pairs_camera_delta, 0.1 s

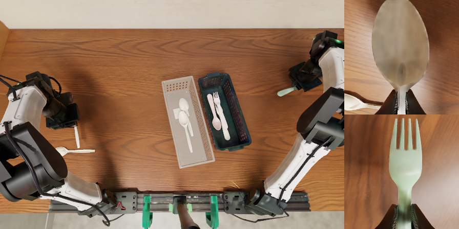R 492 -110 803, 17 31 94, 39 85 -35, 14. L -364 37 752, 3 39 92, 96 -27 9, 9. Camera 786, 0 -33 -95

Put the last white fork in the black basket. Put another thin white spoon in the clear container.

R: position x=-23 y=-7 z=-35 rotation rx=+2.8 ry=-2.9 rz=-6.5 grip=-14 | L: position x=+33 y=-22 z=-34 rotation rx=+3.4 ry=-0.7 rz=+0.8 grip=-9
